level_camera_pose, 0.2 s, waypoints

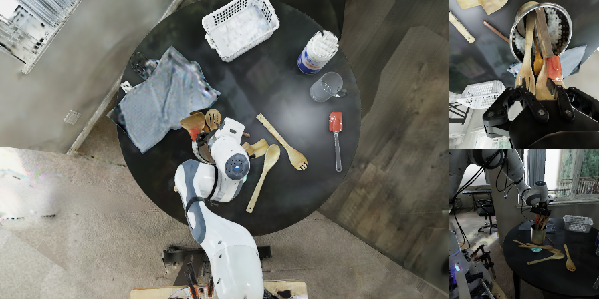R -46 1148 150, -24 89 40, -93 -9 -36, 49. Camera 1390, 0 100 7, 100 0 0
R489787287476589540407491464049

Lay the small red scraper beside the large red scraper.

R485789278481591537409498459046
